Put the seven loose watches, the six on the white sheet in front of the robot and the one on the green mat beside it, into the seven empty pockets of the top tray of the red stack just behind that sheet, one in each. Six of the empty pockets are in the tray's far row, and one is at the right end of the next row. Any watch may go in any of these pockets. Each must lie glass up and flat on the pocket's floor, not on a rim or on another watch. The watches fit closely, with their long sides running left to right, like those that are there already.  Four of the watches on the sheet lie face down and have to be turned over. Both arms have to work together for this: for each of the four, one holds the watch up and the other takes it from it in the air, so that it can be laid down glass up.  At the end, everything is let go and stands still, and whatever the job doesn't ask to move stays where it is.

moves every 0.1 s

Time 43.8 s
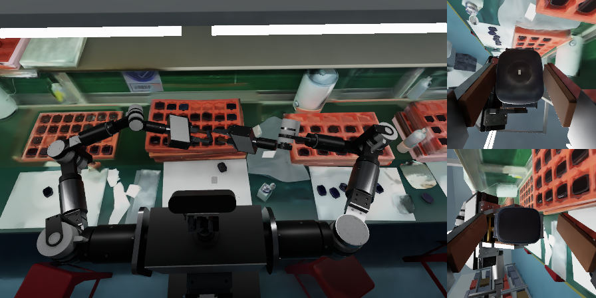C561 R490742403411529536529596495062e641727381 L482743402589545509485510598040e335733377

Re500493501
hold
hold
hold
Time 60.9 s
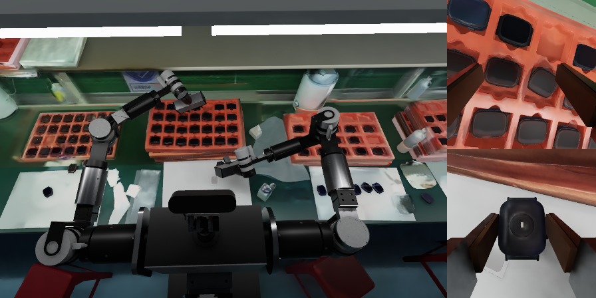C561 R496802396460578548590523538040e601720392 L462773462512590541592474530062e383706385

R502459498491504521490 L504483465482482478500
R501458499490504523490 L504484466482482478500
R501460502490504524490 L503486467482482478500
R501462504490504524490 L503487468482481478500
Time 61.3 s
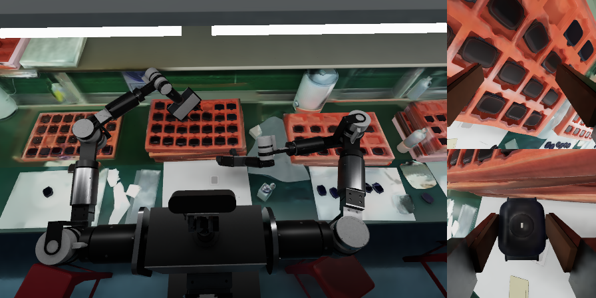C561 R495786395439569540579554529040e622721388 L465767449532591525570459559062e370707385

R501463506489504523490e545508483 L504487468481481478500
R500463507489504523490e539508483 L504487468482482478500
R500462509490504523490 L504488468482482478500
R499461509490504524490 L504488468481482478500
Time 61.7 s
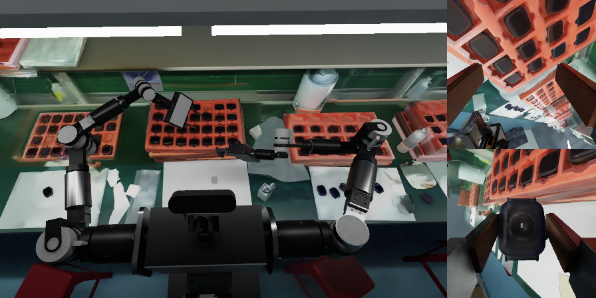C561 R494766398418546533552585511040e640727381 L468760433561578513529463588062e350718383

R497461512490504523490 L504488467481482478500
R496462513490503521490 L504488466482482479500
R494466512492503517490 L506487464482482479500
R493470511494502513490 L507486462482482478500e467530484
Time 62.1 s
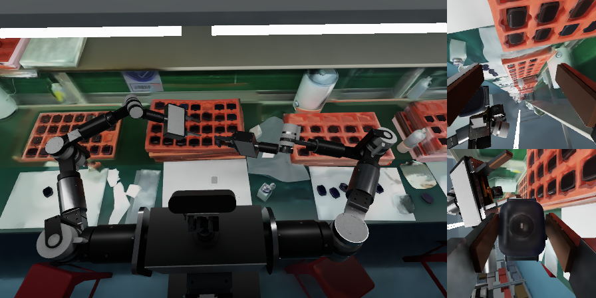C561 R492750403409525531526597497040e645735378 L472754418581557515493485599062e335728377

R489479507496501508490e493504504 L508486461483483479500e472522485
R487487505497501505490 L510486460484484481500
R490493501 L511488467488489486500
R494498499 L512490475493493491500
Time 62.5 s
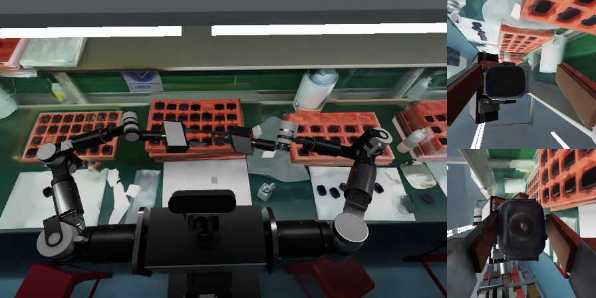C561 R488745404407520532519598493040e642737379 L477748403589539523471510595062e327732373

R497500499 L510494486497496496500
L508497495
L504499499
hold
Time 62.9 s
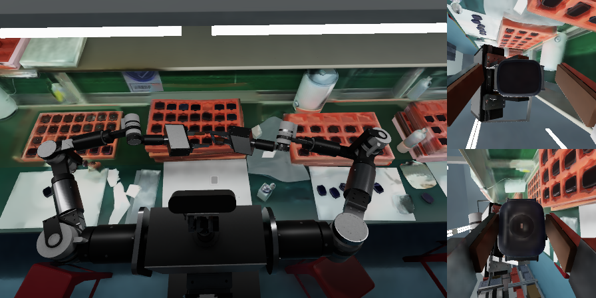C561 R487745404407520531519598493040e641737379 L480747401590537524470512594062e329729374

hold
hold
L503500501
L505500501
L508501501
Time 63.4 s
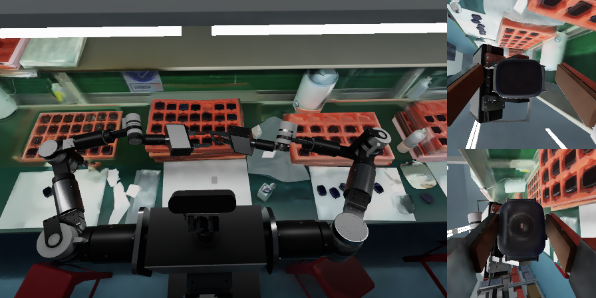C561 R487745404407520531519598493040e641737379 L481747401590537524469512594062e330729375

L511501501
L510500502
L508499502
L506499501
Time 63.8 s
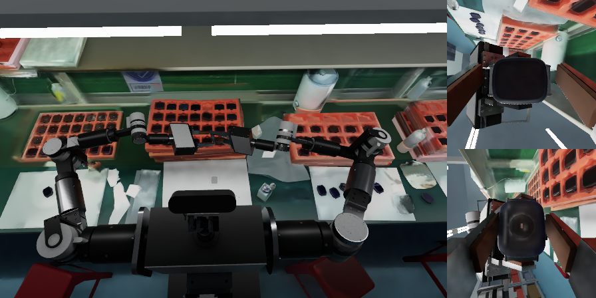C561 R487745404407520531519598493040e641737379 L485747402590537524469512594062e334728377

L504500501
L502500501500500500480
L500500500500500500480
L500500500500500500490
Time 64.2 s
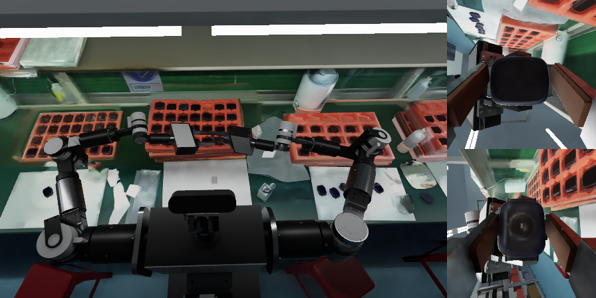C561 R487745404407520531519598493040e641737379 L486747402590537524469512594052e335728377

L500500500500500500490
L500500500500500500490
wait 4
R500500500500500500516
R500500500500500500516
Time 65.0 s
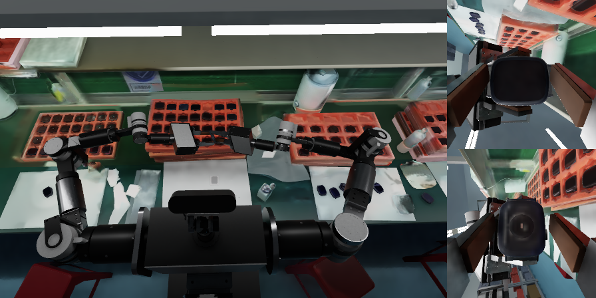C561 R487745404407520531519598493051e641737379 L486747402590537524469512594052e335728377

R500500500500500500507
hold
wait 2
R502499501 L497501500
R504499501 L494502500
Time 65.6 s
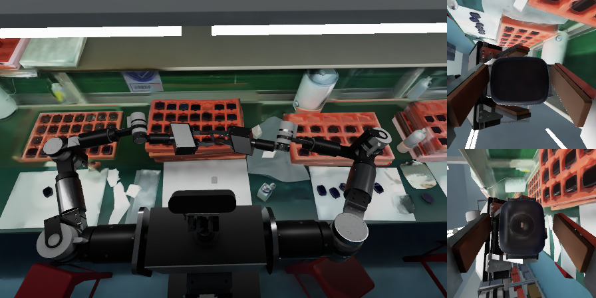C561 R487745404407520531519598493054e642737379 L485747402590537524469512594052e334728377

R511499503501500499510 L489507510503503504490
R518498505501500500510 L486511519506506507490
R526497507 L488514531510510513490
R533497508 L492517538515513518490
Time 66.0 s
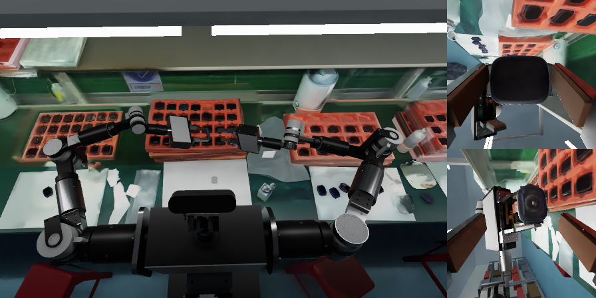C561 R496744406407520531519598494064e650730375 L479753412585549519481495598052e335728377

R539496508 L496514537517515520490
R542497508 L497514536518517522490
R541497508 L499512535519518522490
R538498508 L500511533519517522490
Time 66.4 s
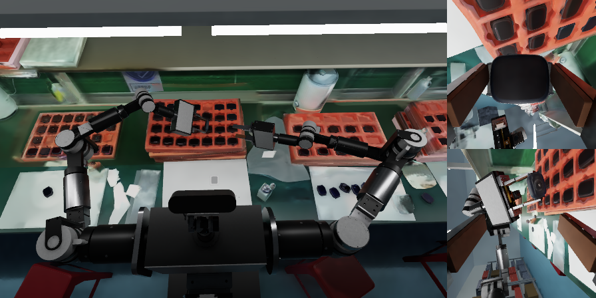C561 R513742409407520531520598495064e663720365 L477760428568572515514467593052e350720383

R531498505 L501511532518517523490
R523499504e515515482 L501511531519517523490
R513500502e508503490 L501510530519517522490
R507500501 L501510530519517522490
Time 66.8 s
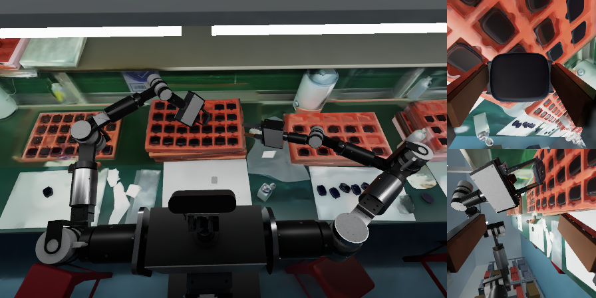C561 R521742411407520531519598494064e670729358 L476765441544587523551455573052e369709385

R503500501 L501510530519517522490
L501511530519517523490
L502512531519517523490
L502512531518517522490
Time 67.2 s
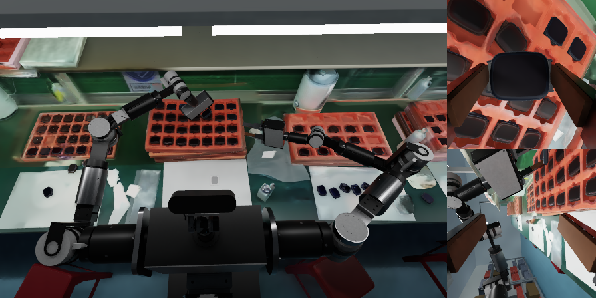C561 R521742411407520531519598494064e670730358 L476770455520590539582462543052e388704384

L502513534519517523490
L502515535519518523490
L502517536518517522490
L502519538517515521490
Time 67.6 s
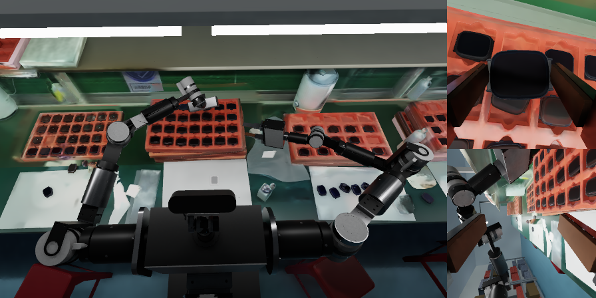C561 R521742411407520531519598494064e670730358 L476775469505581558597483515052e401705382

L503519531512512516490
L502518524508508511490
Re500494500 L501513515505504505490
Re500493500 L501509506
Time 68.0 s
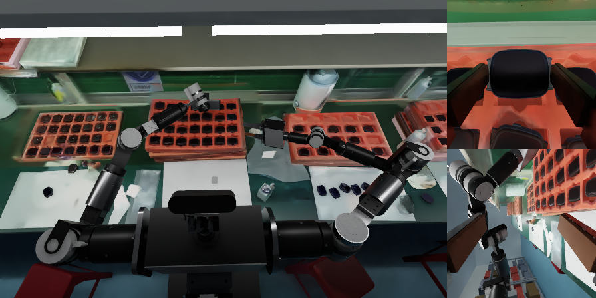C561 R521742411407520532519598494064e670729358 L477783481500573568600500501052e410713380

L500504502
hold
hold
hold
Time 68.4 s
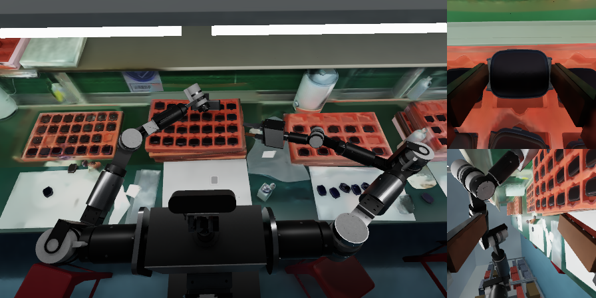C561 R521742411407520531519598494064e670729358 L477783481500573569600500501052e411714380

hold
hold
hold
hold
L500501499
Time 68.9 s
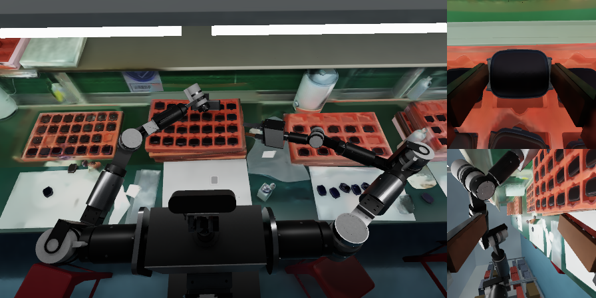C561 R521742411407520532519598494064e670728358 L477783481500573568600500501052e411714380

L500502498
L500504498
L499505498
L499505498
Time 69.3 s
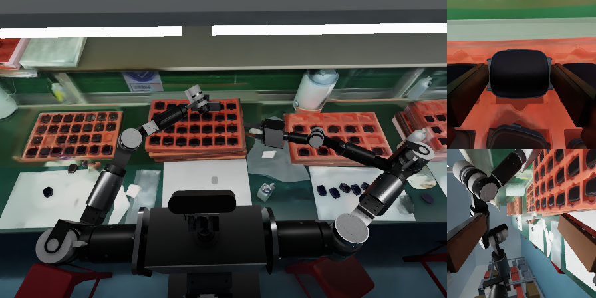C561 R521742411407520532519598494064e670728358 L477785480500573569600500500052e410714380

L500504499
L500503500
L500502500
hold
